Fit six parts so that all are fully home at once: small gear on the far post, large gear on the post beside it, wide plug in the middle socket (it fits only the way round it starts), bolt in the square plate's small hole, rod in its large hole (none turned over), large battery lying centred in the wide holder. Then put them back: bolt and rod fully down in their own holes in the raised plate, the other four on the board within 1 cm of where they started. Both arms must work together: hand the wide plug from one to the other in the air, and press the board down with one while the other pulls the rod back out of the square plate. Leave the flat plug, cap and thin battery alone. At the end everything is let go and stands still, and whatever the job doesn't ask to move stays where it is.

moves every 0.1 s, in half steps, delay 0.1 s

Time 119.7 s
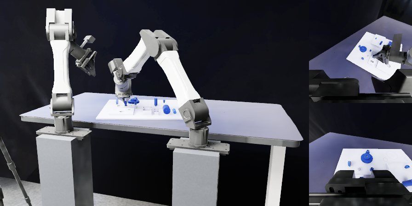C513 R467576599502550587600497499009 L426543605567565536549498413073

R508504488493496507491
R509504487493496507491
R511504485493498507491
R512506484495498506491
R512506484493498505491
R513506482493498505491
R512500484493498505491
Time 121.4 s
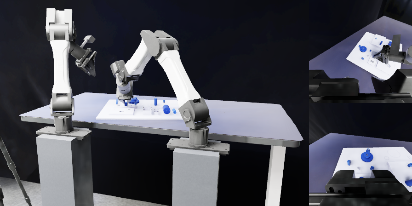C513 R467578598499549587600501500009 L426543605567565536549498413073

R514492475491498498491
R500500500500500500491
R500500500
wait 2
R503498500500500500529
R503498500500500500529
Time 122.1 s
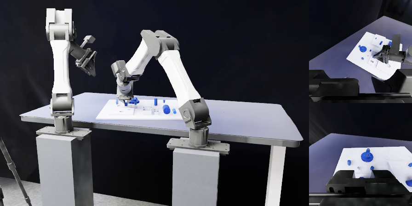C513 R467578598498549587600503501012 L426543605567565536549498413073

R501498501500500500526
R499498499
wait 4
R500484500
R499470499
R499436499
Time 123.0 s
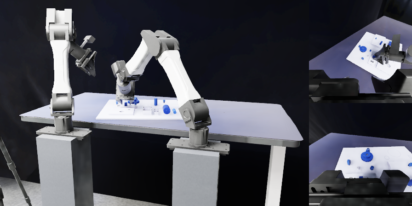C513 R468578598498550586600502501038 L426543605567565536549498413073

R496398502
R518366510502498504500
R541348518502496507500
R566382516497492506494
R590428519492492500494
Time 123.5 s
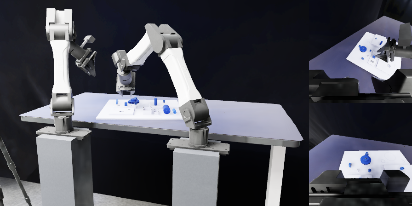C513 R471562599497552586600503502033 L426543605567565536549498413073

R597474515486490495500
R591498507481486494500
R582500501481482494500
R579490499484482497500
R582480501486482498500
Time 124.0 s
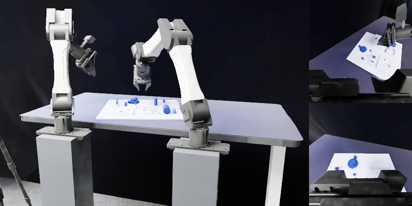C513 R491562603496561579600501505032 L426543605567565536549498413073

R584478503487482499500
R582478504487482499500
R580478507487482499500
R571474510492482500500
R554474511494484500500
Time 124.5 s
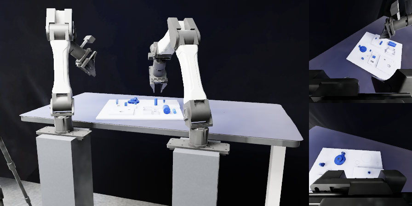C513 R510562604493569572600500510032 L426543605567565536549498413073

R536498508497486500500
R520516505497488500500
R510528504497488500500
R507536504497492500500
R507542504
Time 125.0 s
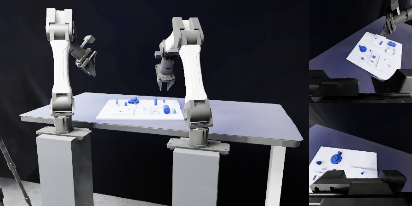C513 R515562605489570570599501515032 L426543605567565536549498413073

R506544505
R505538507
R505532510
R506528511
R508528512
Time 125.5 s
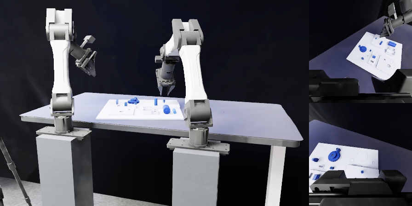C513 R515567604488572569599501516032 L426543605567565536549498413073

R508526510
R508522510
R506516508
R505514510
R506512508
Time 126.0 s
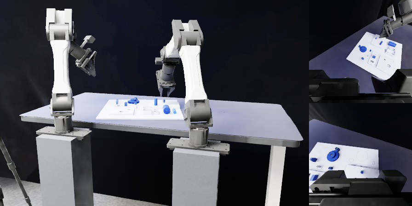C513 R516569605488571569599501516032 L426543605567565536549498413073

R506514508
R506514505
R503510503
hold
hold
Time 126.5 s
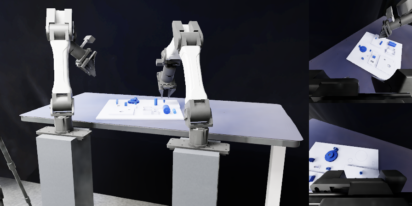C513 R517571606488571569599501516032 L426543605567565536549498413073

R499496501
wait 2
R496504507
R494510513
R491514519
R489510525
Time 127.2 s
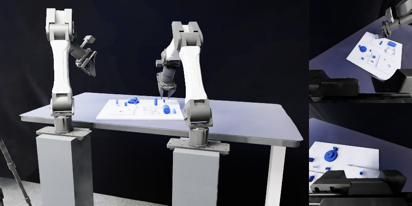C513 R516574606488572568599501517032 L426543605567565536549498413073

R489498527
R489490527507498501500
R489490525507498501500
R488492522507498501500
R488494519
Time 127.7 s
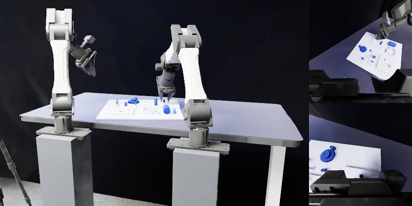C513 R516577608488573568599501517032 L426543605567565536549498413073

R490494518
R491490516
R491488513
R489488515
R489490512
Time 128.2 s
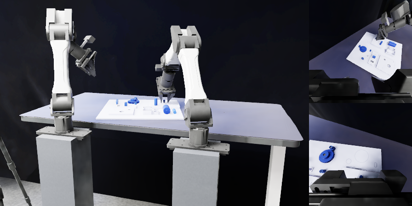C513 R516578609488572568599501517032 L426543605567565536549498413073

R491490510
R492490512
R493490510
R495490509
R497492503
